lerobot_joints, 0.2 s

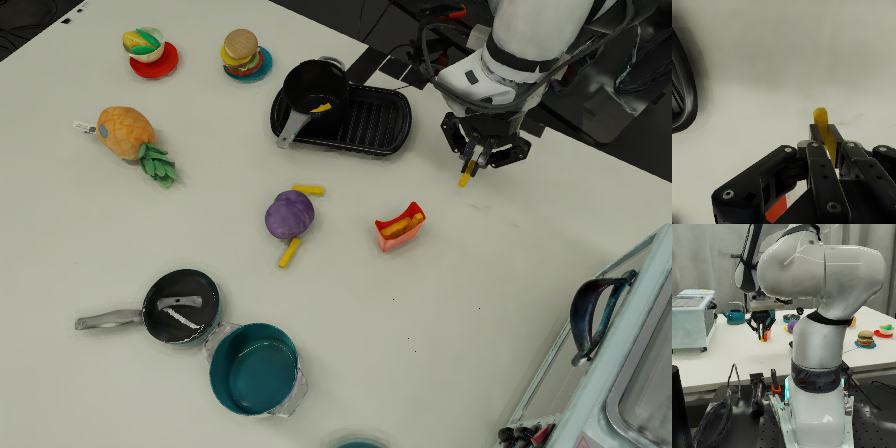R joints 2 19 17 -138 -15 158 13, 466 180 74, 2 1 -100, -33 94 0, 10. Camera 890 335 665, -30 -34 -89, -74 68 -1
{"j1.pos": 1.9, "j2.pos": 18.8, "j3.pos": 17.2, "j4.pos": -138.3, "j5.pos": -14.9, "j6.pos": 157.9, "j7.pos": 12.7, "grip.pos": 12}

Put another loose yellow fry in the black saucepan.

{"j1.pos": -4.1, "j2.pos": 11.7, "j3.pos": 19.3, "j4.pos": -141.4, "j5.pos": -8.0, "j6.pos": 152.9, "j7.pos": 4.9, "grip.pos": 0}
